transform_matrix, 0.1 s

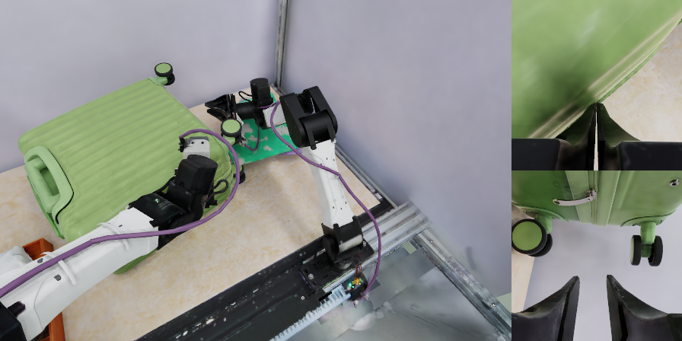R 592 -214 134, 35 93 -7, -2 8 100, 28. L 286 -66 167, 74 -36 -56, -45 -89 -2, 0. Camera -114 3 753, 52 -29 -80, -49 -87 0
right matrix: -0.935 -0.022 0.355 0.592 0.352 0.079 0.933 -0.214 -0.048 0.997 -0.066 0.134; gripper: 0.028
left matrix: 0.499 -0.446 0.743 0.286 -0.266 -0.895 -0.358 -0.066 0.825 -0.019 -0.565 0.167; gripper: 0.000

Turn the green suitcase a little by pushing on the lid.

right matrix: -0.978 0.037 0.205 0.582 0.207 0.056 0.977 -0.192 0.025 0.998 -0.063 0.125
left matrix: 0.491 -0.413 0.767 0.277 -0.239 -0.911 -0.337 -0.065 0.838 -0.018 -0.546 0.232
